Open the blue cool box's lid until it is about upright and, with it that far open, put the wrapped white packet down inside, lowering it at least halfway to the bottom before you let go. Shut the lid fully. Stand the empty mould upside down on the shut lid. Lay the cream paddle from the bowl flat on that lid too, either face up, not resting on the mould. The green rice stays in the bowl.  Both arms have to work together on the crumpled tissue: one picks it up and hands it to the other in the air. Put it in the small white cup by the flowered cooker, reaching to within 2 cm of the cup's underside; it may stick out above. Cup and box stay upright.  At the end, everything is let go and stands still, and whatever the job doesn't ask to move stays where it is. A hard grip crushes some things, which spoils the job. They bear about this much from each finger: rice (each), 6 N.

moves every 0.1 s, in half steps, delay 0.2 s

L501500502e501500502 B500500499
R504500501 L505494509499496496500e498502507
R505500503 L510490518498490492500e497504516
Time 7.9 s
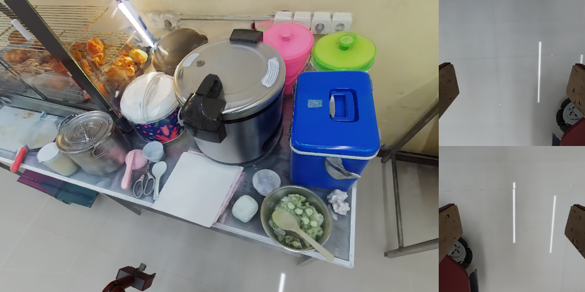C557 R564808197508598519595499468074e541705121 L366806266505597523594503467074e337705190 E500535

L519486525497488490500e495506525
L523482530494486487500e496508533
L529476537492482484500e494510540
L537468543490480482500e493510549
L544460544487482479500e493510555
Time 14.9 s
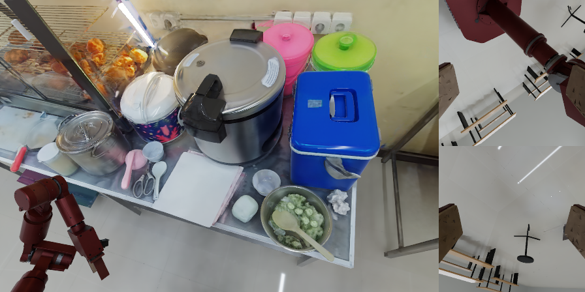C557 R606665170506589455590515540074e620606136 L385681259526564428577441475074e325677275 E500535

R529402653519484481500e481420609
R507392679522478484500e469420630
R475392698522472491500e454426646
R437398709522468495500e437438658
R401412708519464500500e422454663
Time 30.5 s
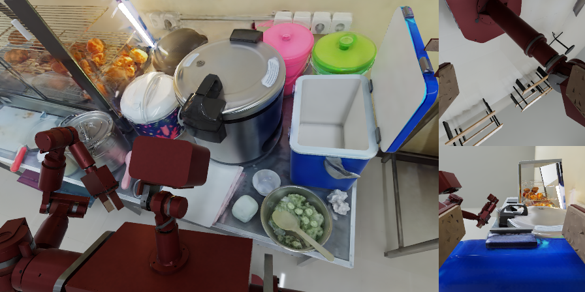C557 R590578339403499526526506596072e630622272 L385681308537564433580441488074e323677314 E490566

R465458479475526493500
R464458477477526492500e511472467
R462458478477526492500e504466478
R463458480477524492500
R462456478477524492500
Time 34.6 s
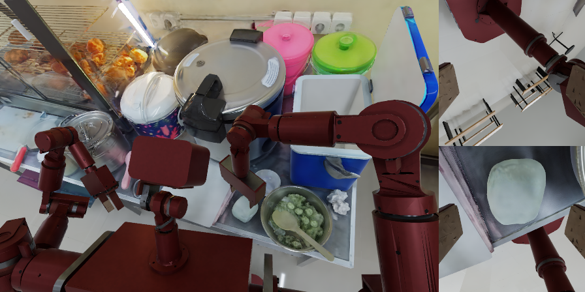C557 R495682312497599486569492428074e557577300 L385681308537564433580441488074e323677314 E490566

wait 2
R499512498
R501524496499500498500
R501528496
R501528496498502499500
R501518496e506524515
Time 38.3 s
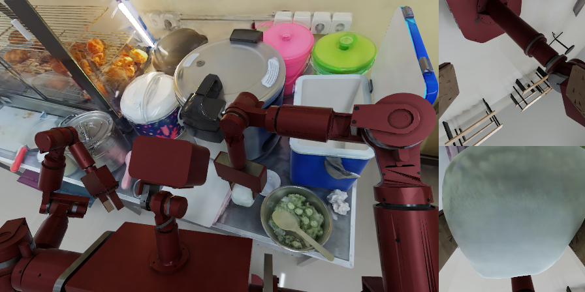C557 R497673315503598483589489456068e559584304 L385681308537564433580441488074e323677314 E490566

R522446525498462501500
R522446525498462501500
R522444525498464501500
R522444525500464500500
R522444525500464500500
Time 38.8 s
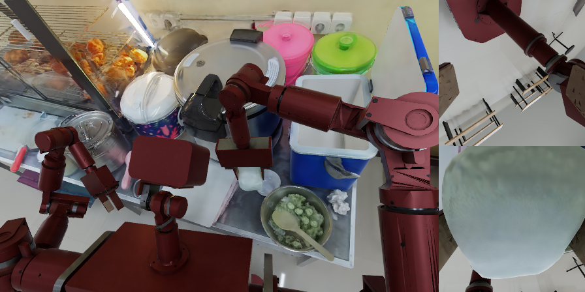C557 R503658322509598483599489491068e559581302 L385681308537564433580441488074e323677314 E490566

R522446525498464499500
R522444525498464499500
R521444523498462501500
R522444525500462500500
R522446525500464500500
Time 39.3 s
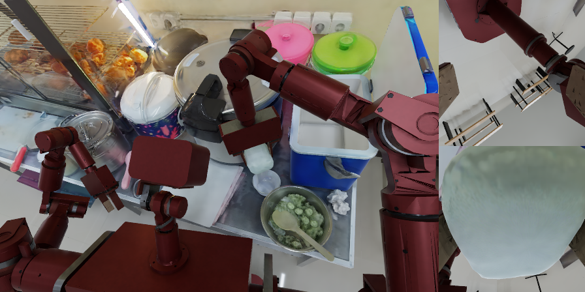C557 R510643329515598485596490527068e557578300 L385681308537564433580441488074e323677314 E490566

R521446523498464501500
R522446525498464499500
R520444525499464498500
R519444523500464500500
R512468513500480500500
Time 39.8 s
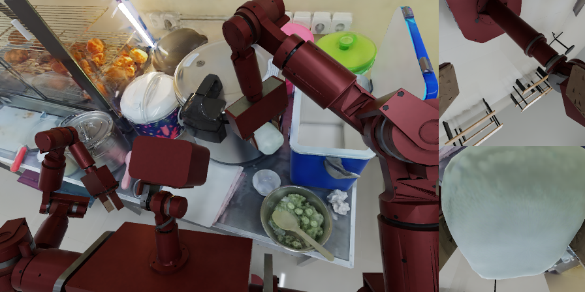C557 R516629336519598490580491559068e553575297 L385681308537564433580441488074e323677314 E490566

R503492503
hold
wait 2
R502502501e502500499
R514504506498496501500e506498498
R527508513498490501500e512494497
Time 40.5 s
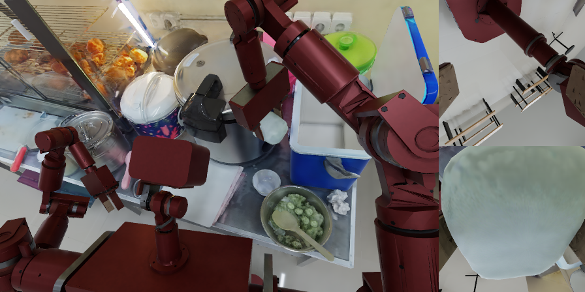C557 R518623338520598492572491569068e551573295 L385681308537564433580441488074e323677314 E490566

R539512518498486499500e517490493
R553512524496484499500e519488492
R562512525496482499500e522486489
R571510529498482501500e527484486
R579506529498482501500e529482485
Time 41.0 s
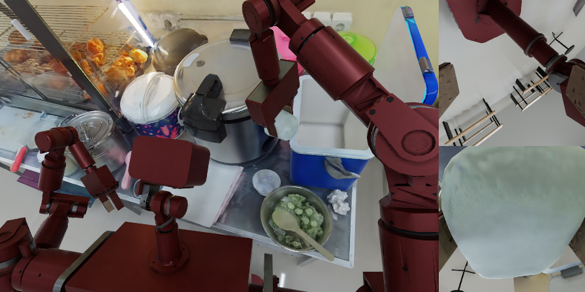C557 R528626343521597492562493578068e554571294 L385681308537564433580441488074e323677314 E490566

R585504527498482501500e526480484
R585500525500484500500e524480482
R584494523502484501500e523480481
R579492520502486501500e520482482
R572490518502488499500e514484485
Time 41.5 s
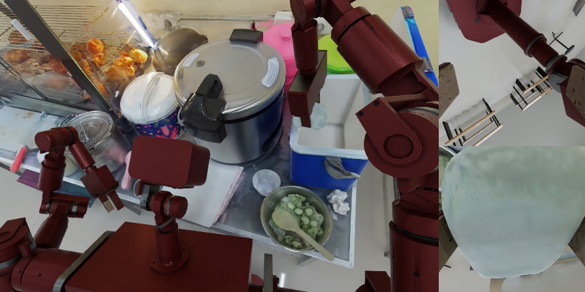C557 R549628350522597494547495588068e561566290 L385681308537564433580441488074e323677314 E490566

R560490513502490499500e511488488
R545490510502494499500e511490488
R526492505502496499500e506492492
R511498501e505494494
hold
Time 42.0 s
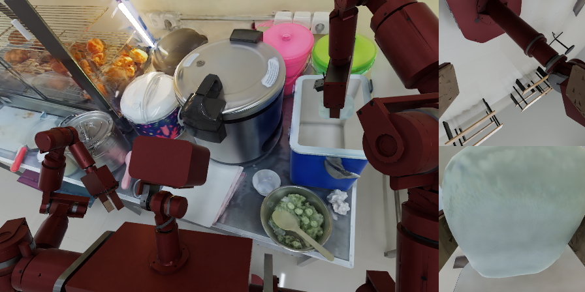C557 R564625353522598498538493592068e564563287 L385681308537564433580441488074e323677314 E490566

hold
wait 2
R502516508e503504503
R511562522501502498500e510518518
R519620536e517534535
R522666539499502498500e521550548
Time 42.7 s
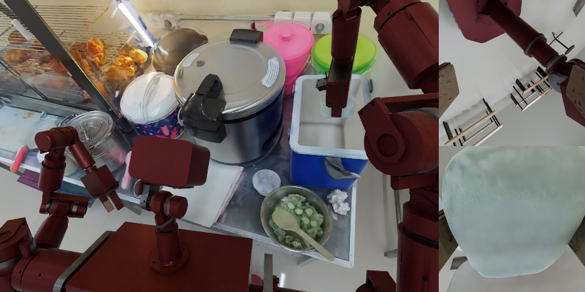C557 R566628355522597499538492592068e565564288 L385681308537564433580441488074e323677314 E490566

R519692530e522562554
R510698514e524566551
R503680497499498502500e521562544
R497644488e518552532
R496590487499498502500e510534520
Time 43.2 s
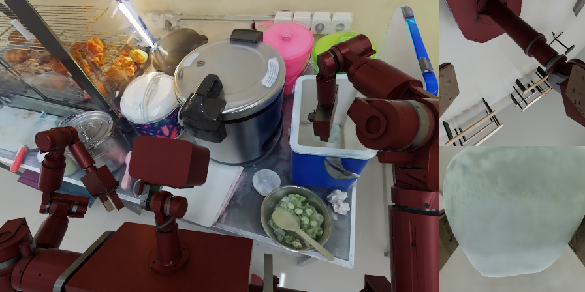C557 R570674362523597499539492592068e571577298 L385681308537564433580441488074e323677314 E490566

R496532495e504510505
R500504500
hold
hold
hold
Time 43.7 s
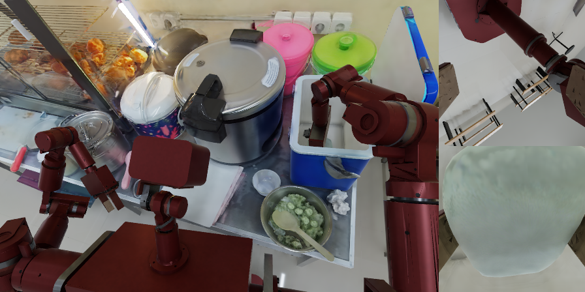C557 R569690360522598498538493592068e573583303 L385681308537564433580441488074e323677314 E490566

R496512499500500500504
R493522498
R491526498
R491526498
R496516499500500500514
R500504500500500500508
hold
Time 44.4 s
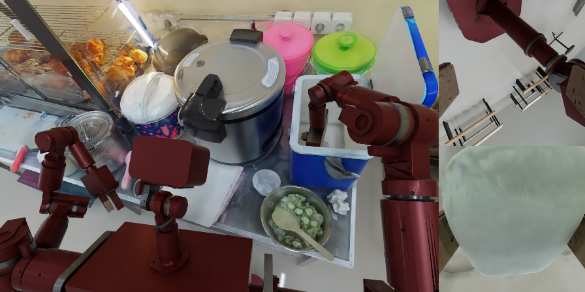C557 R568695360522598499538493592068e572585304 L385681308537564433580441488074e323677314 E490566

hold
hold
hold
R499452496
R496406495
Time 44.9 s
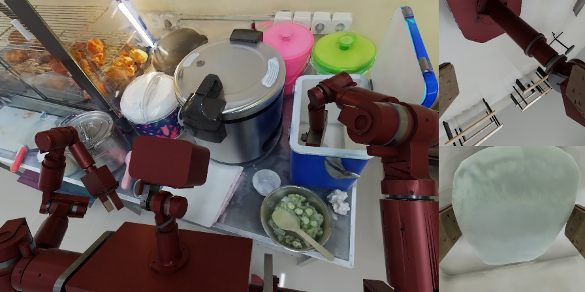C557 R568695359522598498538493592074e572585304 L385681308537564433580441488074e323677314 E490566

R497386497
R496388495
R496388495
R496388495
R496388493
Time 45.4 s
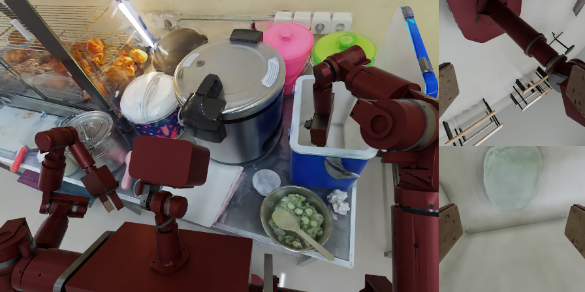C557 R567671358522597498538493592074e571575297 L385681308537564433580441488074e323677314 E490566

R496390493e501476477
R498394492505500503494e512476471
R502402491508500506494
R504414486517500514489
R509426483524500518489
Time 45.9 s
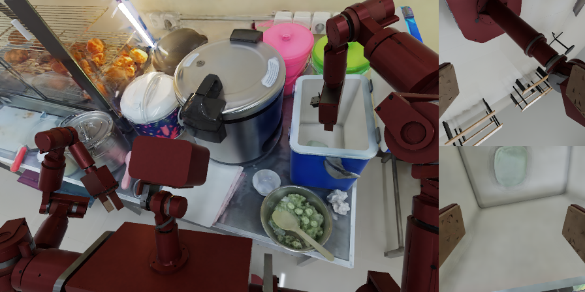C557 R566642357521598500538492592069e572566288 L385681308537564433580441488074e323677313 E490566

R513430481529502521493
R513432480531502522500
R513432480532502524500
R513432480532502524500e582498409
R515434479531500522500e581510414
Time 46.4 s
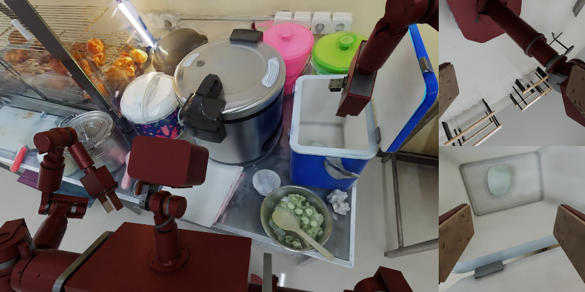C557 R568624353504597524541477588057e586556268 L384681308538564433580441489074e322678313 E490566

R515434479531500522500
R513432480532502524500
R513432480532502524500
R515432479532502524500
R515434479529500523500
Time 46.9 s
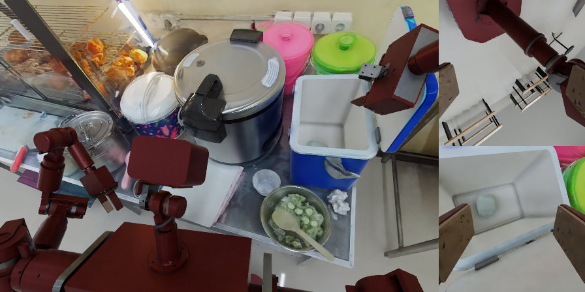C557 R572606348484585551549462579056e604559245 L384681308538564433580441489074e322678313 E490566

R515434479529500523500
R513432480532502524500
R515432479532502524500
R514434477531502522500e545560454
R514434477531502522500
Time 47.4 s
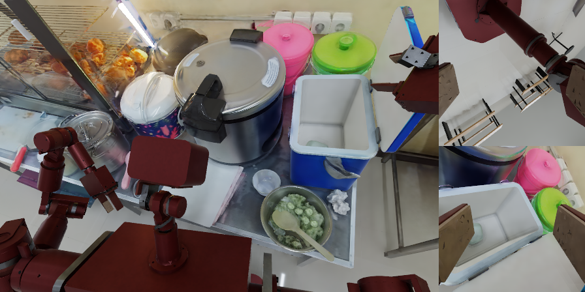C557 R575589343469562572559453566056e617569227 L384681308538564433580441489074e322678313 E490566

R515434479531500522500
R514434477530500525500
R514434477530502525500
R514432477531502522500
R514434477531500522500
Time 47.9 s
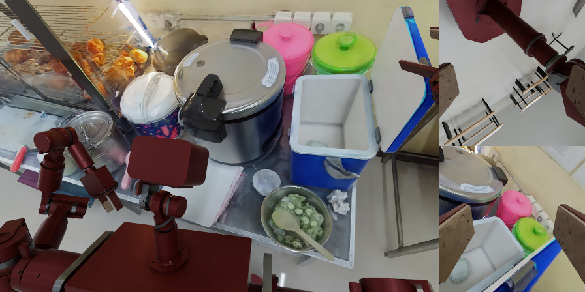C557 R578571337460531586571450551056e627585216 L384681308538564433580441489074e322678313 E490566

R514432477531500522500
R516432477531502522500
R509462487518500513500
R503492495
hold
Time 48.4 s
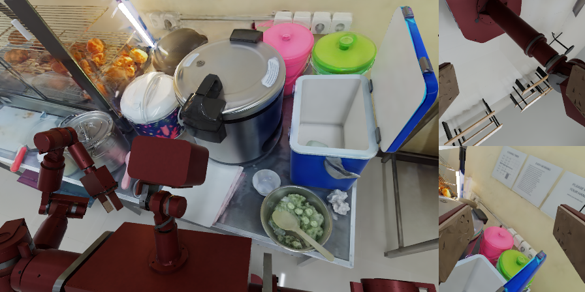C557 R582555332458498591581453536056e632597211 L384681308538564433580441489074e322678313 E490566

hold
hold
R498498501e498496501
R497498505496498499500e498492507
R494498508494496500500e499490517
R491498511492494500500e501488525
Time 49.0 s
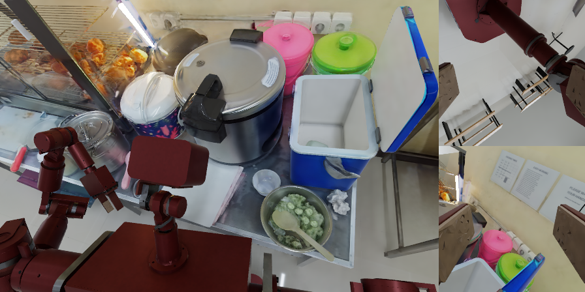C557 R582554331458497591581454536056e633598212 L384681308538564433580441489074e322678313 E490566

R489496514489490499500e500484535
R489496518485488500500e500482544
R487500520484486501500e501484552
R487502520484482501500e500488558
R489504520482480503500e500492563
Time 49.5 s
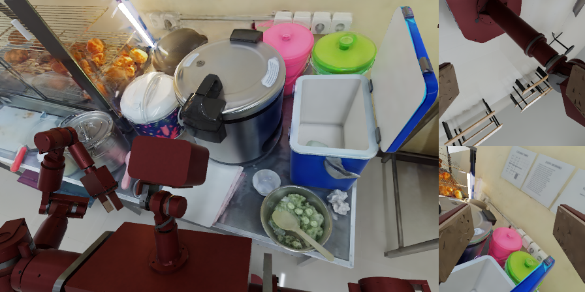C557 R580553335450506587577457547056e633595220 L384681308538564433580441488074e322678313 E490566

R491506519481478506500e499496567
R495510518481476508500e500502571
R501514516482476509500e499510573
R506518513482474511500e499518573
R514522511484472515500e499524573
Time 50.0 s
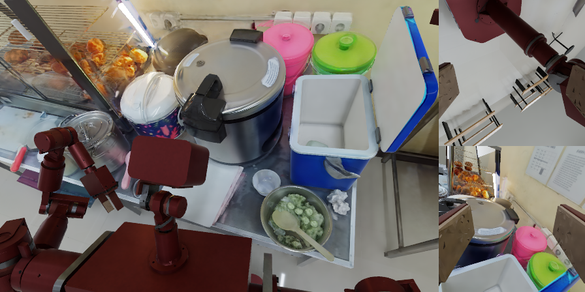C557 R578554339434516573567470567056e633594238 L384681308538564433580441488074e322678313 E490566

R521526508484472517500e498530571
R527530507486474517500e497536568
R532534503489474518500e497540561
R537538499491476519500e497544553
R539540497493480519500e496546545
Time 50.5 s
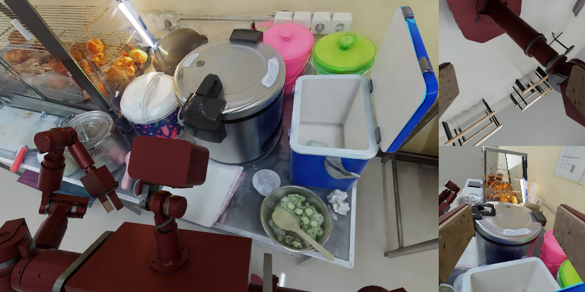C557 R584560340416514552551488585056e632601256 L384681308538564433580441489074e322677313 E490566

R540542494493482519500e497544538
R538540493494484516500e495538533
R536536494496486516500e496534528
R527530494498490513500e496530522
R519522494500492508500e498522513
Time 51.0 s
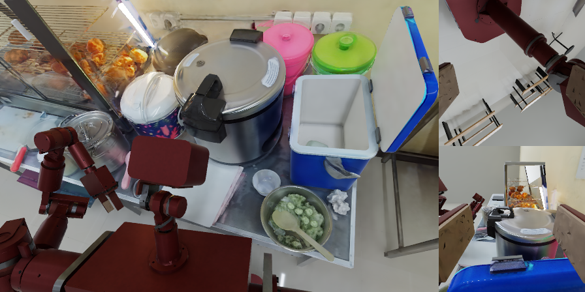C557 R594570339407502536536501593056e631612266 L384681308538564433580441488074e322677313 E490566

R512514497499496504500e498510509
R504504499e501504502
hold
hold
hold
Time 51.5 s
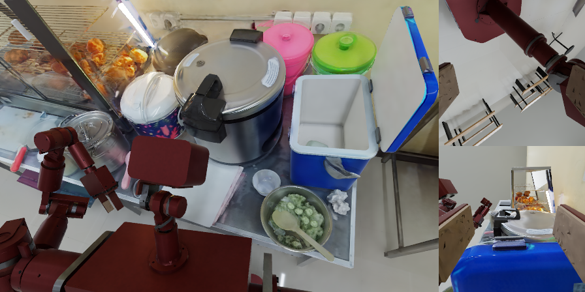C557 R597574338405497532531503595056e631616269 L384681308538564433580441489074e322677313 E490566

hold
R490508503500496500500
R483518505501492502500
R481520506501492502500
R480520504500492500500
R484514503e493520519
R485514505500496500500e494526516
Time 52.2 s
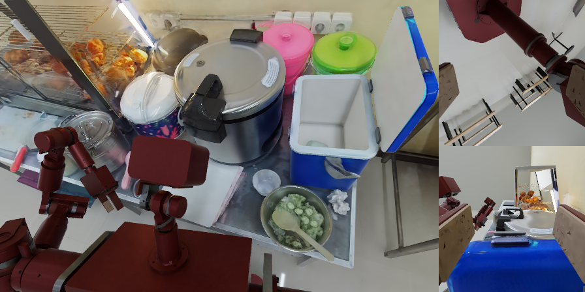C557 R595577338404496527527503596056e630619271 L385681308538564433580441488074e322677313 E490566

R483520505
R482522503500496500500
R487518504
R492508502
Re498510507
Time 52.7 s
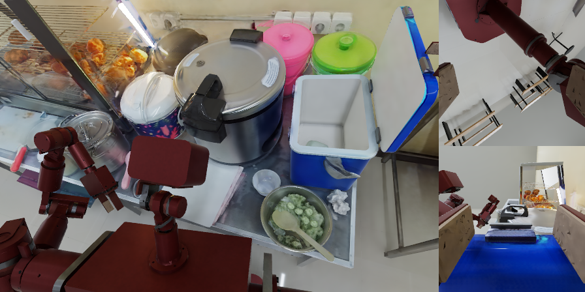C557 R590582339403497524524503597056e630624273 L384681308538564433580441488074e322677313 E490566

R500500500500500500494e496508507
R500500500500500500494
R500500500500500500489
R500500500500500500489
R500498500500500500489
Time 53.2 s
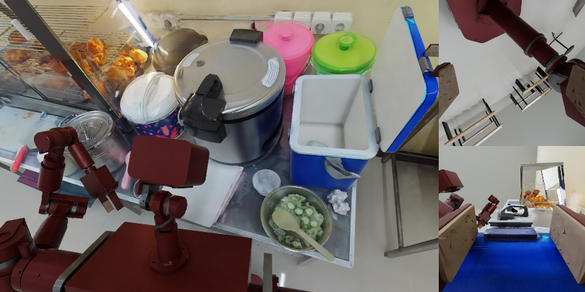C557 R590582339403496524524503597048e630625274 L384681308538564433580441488074e322677313 E490566

R500498500500500500489
R500500500500500500489
R500500500500500500494
R500500500500500500494
R488500503501500496494
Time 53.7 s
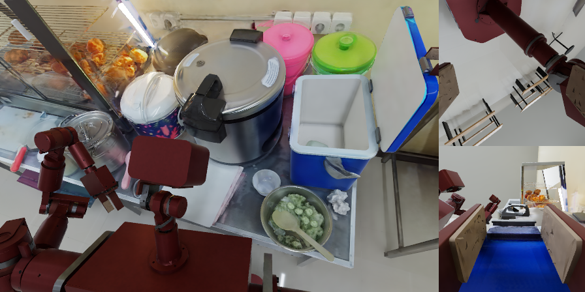C557 R590582339403497523523503597038e629625274 L385681308537564433580441488074e323677313 E490566

R477500507499500490504
R473502508496500487500
R473502506496500487500
R473502506498500486500
R475502506498498488500
